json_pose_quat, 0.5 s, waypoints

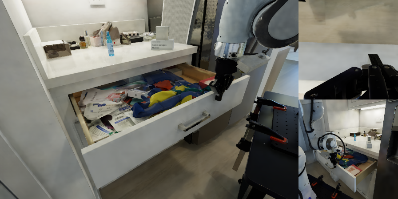R 344 38 -111, 0 -2 -100, 31 95 -2, 0. Camera 249 602 194, 54 -67 -51, -79 -61 -5
{"arm": {"position": [0.344, 0.038, -0.111], "rotation": [0.004, 0.156, 0.988, -0.012], "gripper": 0.000}}

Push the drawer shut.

{"arm": {"position": [0.484, -0.012, -0.109], "rotation": [0.131, 0.165, 0.977, -0.023]}}
